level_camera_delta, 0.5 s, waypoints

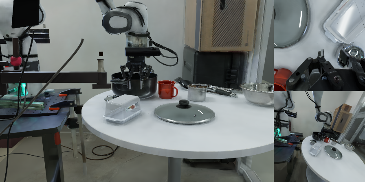R -7 243 1033, -3 100 0, -98 -3 -18, 41. Camera 346, 0 25 97, 100 0 0

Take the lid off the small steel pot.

R408499535500503498499
